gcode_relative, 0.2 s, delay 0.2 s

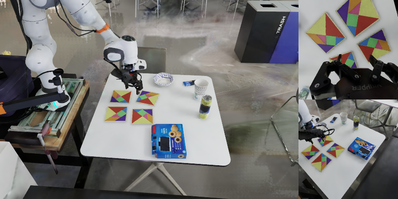R 464 42 100, 1 -1 -100, -82 57 -2, 88. Camera 650 -979 920, -6 76 -65, 100 8 0

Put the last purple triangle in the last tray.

G91 G1 X0.1 Y0.4 Z-0.1 A0.0 B0.0 C0.0 S88.0
